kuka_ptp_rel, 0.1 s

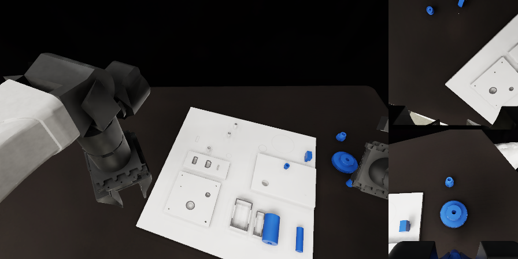R joints -22 98 61 -9 0 0, 397 -408 65, 64 -26 -72, -37 -93 0, 13. L joints -24 117 114 -85 -3 -48, 326 81 144, 4 3 -100, 42 -91 -1, 40. Camera 175 -36 559, 59 0 -80, 0 -100 -1

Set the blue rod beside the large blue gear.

R: PTP_REL {A1 0.03, A2 0.24, A3 -0.25, A4 0.49, A5 0.02, A6 0.02}
R: GRIP(0.0)
L: GRIP(40.3)
